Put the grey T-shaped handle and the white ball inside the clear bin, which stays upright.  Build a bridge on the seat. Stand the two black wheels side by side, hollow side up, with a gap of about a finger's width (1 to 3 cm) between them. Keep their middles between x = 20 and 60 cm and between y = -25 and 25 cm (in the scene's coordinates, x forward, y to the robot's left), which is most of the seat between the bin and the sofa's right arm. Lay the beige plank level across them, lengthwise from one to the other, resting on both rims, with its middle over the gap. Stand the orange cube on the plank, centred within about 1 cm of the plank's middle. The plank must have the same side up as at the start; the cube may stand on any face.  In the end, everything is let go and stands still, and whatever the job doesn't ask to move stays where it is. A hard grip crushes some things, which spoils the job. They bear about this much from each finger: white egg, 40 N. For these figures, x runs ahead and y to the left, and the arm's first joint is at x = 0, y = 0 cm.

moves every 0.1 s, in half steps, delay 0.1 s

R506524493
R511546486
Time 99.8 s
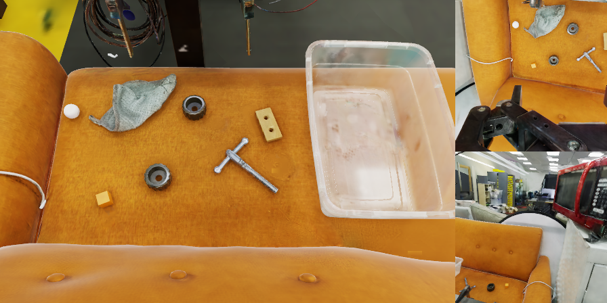C563 R475493369478597491597523506086e479434494

R522592472500496498500
R530628461500494498500
R540660455501488494495
R545678452504484493495
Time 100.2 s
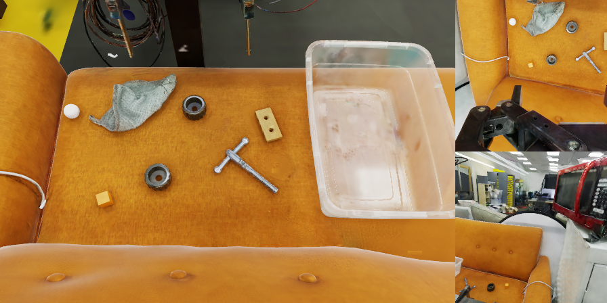C563 R477504365478597490597523508086e479431490

R547686450506478491491
R549686451506476489500
R549686449509472487492
R547686448511468488500
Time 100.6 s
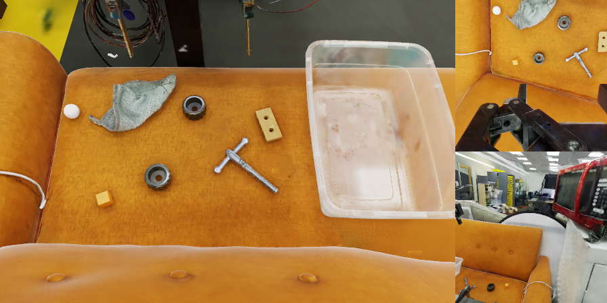C563 R483530358483598489596519518076e479421474

R546686446512466490492
R544690446512466490500
R542692443512466490492
R542694437512466490500
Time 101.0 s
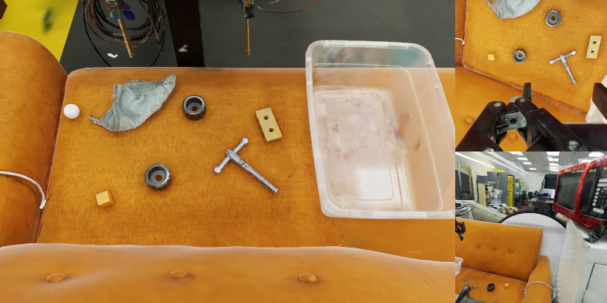C563 R489555352489599490593514534067e480414444

R542694433515468489492
R545698430515472489495
R543702429513472488492
R541704429512472490500
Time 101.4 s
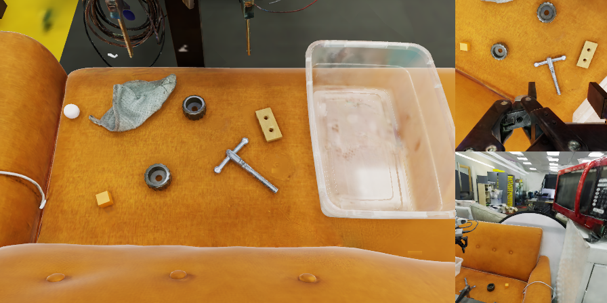C563 R496584344496600495585506552058e479424403

R540706433512472492492
R542704433509470494495
R540702433507468493493
R536700432507466495500
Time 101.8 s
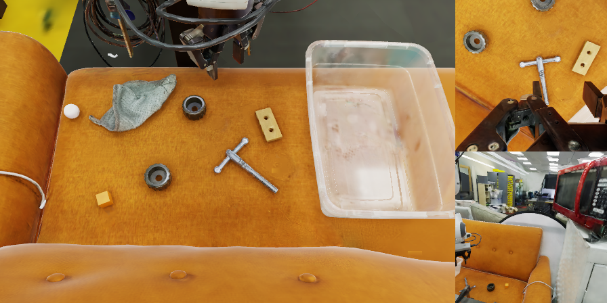C563 R501608339499600501579500561050e480443379

R534700434505470495494
R534700434503476496500
R533686441501482496500
R531672449500486498500
